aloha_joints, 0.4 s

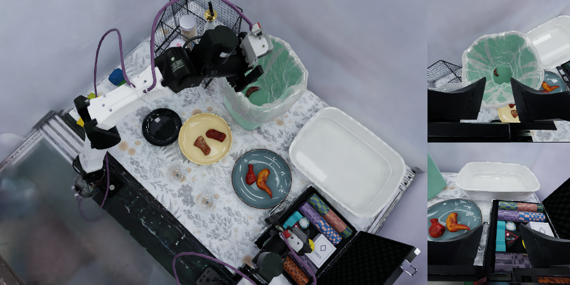R joints 1 81 4 69 5 -5, 327 -319 89, 98 -8 -16, -7 -99 11, 91. L joints -23 123 136 -42 2 7, 537 74 309, 79 -37 -49, -47 -88 -10, 59. Camera 188 -95 963, 18 16 -97, 66 -75 0
[-0.408, 2.147, 2.371, -0.738, 0.027, 0.121, 0.64, 0.014, 1.420, 0.065, 1.200, 0.087, -0.080, 0.99]

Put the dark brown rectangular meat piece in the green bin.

[-0.347, 1.933, 2.210, -0.913, 0.225, 0.275, 0.97, 0.014, 1.420, 0.065, 1.200, 0.087, -0.080, 0.99]
